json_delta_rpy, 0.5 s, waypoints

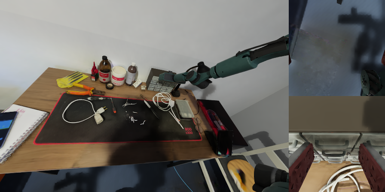R 816 -491 150, 68 -21 -70, -30 -95 -1, 41. L 393 407 -329, 29 0 -96, 2 -100 0, 86. Base. Head -28 52. Camera 389 -21 558, 54 -44 -72, -37 -89 27

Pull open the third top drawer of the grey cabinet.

{"right": {"position": {"x": -37.5, "y": -24.6, "z": 31.7}, "rotation": {"roll": -0.1, "pitch": -0.3, "yaw": -0.2}, "grip": 0.49}, "left": {"position": {"x": 0.3, "y": -0.2, "z": 0.0}, "rotation": {"roll": 0.1, "pitch": -0.1, "yaw": 0.0}}}
